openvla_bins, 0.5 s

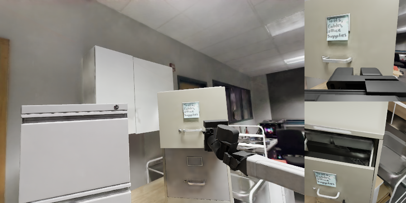R 271 200 733, 4 -16 99, 100 -6 -5, 0. Camera 619, -5 -99 9

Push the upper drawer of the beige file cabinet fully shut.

141 133 184 128 128 127 0
